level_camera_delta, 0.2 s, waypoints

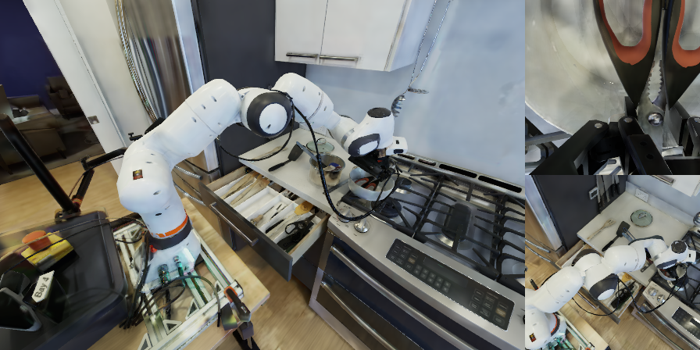R 506 533 715, 38 91 18, -42 0 91, 31. Camera 634, -1 58 81, 100 2 0

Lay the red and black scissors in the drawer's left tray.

R497458498500500500470
